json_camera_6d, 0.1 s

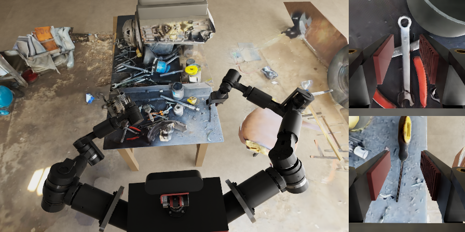R 252 -75 1399, 0 18 98, 100 -8 1, 39. L -324 59 1385, -29 30 91, 49 -76 41, 32. Camera 1271, -2 -50 -87
{"right": {"position": [0.252, -0.075, 1.399], "rotation": [-0.078, -0.980, 0.182, 0.997, -0.077, 0.014], "gripper": 0.039}, "left": {"position": [-0.324, 0.059, 1.385], "rotation": [-0.820, -0.568, -0.071, 0.494, -0.765, 0.414], "gripper": 0.032}}

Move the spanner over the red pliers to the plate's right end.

{"right": {"position": [0.301, -0.074, 1.362], "rotation": [-0.078, -0.964, 0.254, 0.997, -0.078, 0.011], "gripper": 0.040}, "left": {"position": [-0.324, 0.072, 1.406], "rotation": [-0.813, -0.577, -0.078, 0.494, -0.756, 0.429], "gripper": 0.032}}
